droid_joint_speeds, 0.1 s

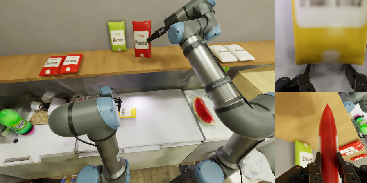R joints -68 -101 -56 -78 128 -205, 581 -33 642, 19 74 -65, -88 42 22, 27. L joints -80 -106 -123 -40 90 98, 490 261 27, 1 0 -100, -100 -2 -1, 57. Camera -97 59 973, 66 -2 -75, -4 -100 0

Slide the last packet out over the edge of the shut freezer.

[-0.18, -0.57, 0.31, 0.37, 0.37, -0.52, 1.00, 0.00, 0.00, 0.00, 0.00, 0.00, 0.00, 0.35]
